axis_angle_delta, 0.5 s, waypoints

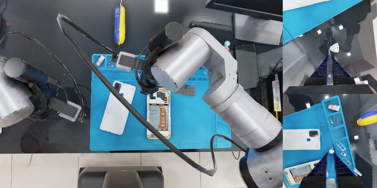R 427 -66 22, 6 24 -97, 97 -25 0, 20. L 339 199 9, -5 -11 -99, -92 40 0, 15. Camera 301 11 693, 10 -11 -99, 1 -99 11

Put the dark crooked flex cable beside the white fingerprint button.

right position: -0.1 -1.1 1.6; rotation: -0.11 -0.76 -0.64 0.3; gripper: 2.1
left position: 0.0 0.0 -0.2; gripper: 1.6
